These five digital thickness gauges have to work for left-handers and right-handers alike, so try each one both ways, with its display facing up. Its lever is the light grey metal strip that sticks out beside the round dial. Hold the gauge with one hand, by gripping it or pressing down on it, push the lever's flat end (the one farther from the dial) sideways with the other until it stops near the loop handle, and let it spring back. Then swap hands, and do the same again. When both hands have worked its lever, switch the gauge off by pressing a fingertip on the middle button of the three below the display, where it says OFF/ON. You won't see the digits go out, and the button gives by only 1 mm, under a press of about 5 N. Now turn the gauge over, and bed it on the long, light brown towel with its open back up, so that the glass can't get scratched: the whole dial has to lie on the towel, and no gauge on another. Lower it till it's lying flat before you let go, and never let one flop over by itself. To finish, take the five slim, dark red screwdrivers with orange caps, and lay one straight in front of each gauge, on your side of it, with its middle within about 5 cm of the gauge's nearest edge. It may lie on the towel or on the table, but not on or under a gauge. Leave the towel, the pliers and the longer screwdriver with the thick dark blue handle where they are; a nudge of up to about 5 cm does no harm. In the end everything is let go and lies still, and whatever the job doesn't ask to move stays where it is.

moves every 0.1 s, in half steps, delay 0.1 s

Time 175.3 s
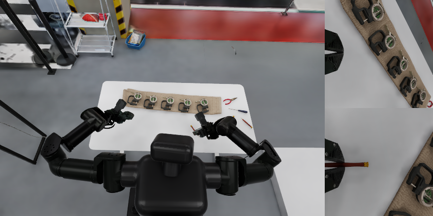C560 R562816385479591537586499551010e628736309 L455796408549574547569500428000e386715308

R422498508
R420498508
R450498506e464528518
R450500506500502502491e462528516
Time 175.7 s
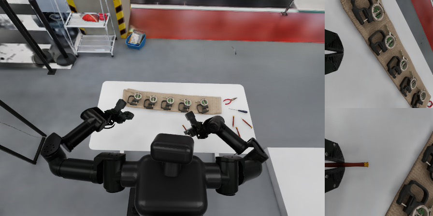C560 R548816386479591537587500550010e619745315 L455796408549574547569500428000e386715308

R449502508
R436502504
R452500505
R468508505
